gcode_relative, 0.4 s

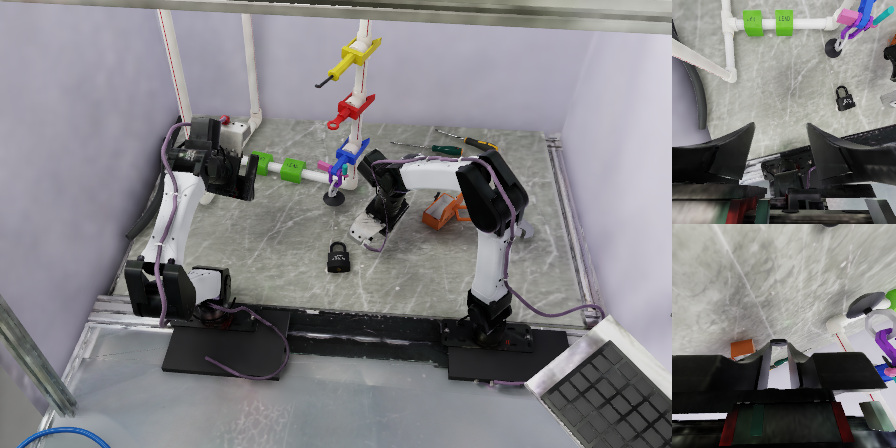R 299 -76 77, 29 13 -95, 47 85 26, 26. L 202 276 228, 68 -17 -71, -24 -97 1, 83. Camera -740 -45 1165, 67 7 -74, 9 -100 -1

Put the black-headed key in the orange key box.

T1 G91 G1 X13.5 Y-2.1 Z21.5 A12.5 B3.4 C-8.0 S0.0
T2 G91 G1 X0.0 Y0.0 Z0.0 A0.0 B0.0 C0.0 S81.3
